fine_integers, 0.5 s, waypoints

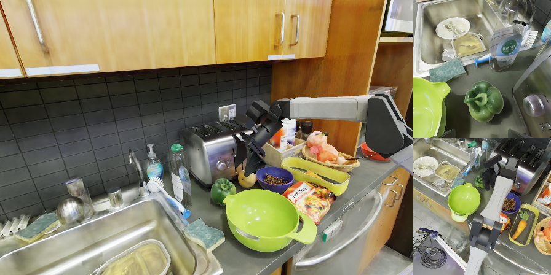R 536 202 126, 21 77 -61, 96 -29 -4, 74. Camera 79 613 469, 80 -49 -34, -54 -84 -7
53589,20245,12592,-19497,-14129,-9331,7400

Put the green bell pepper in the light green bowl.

54851,22368,8788,-20534,-13748,-9434,7400
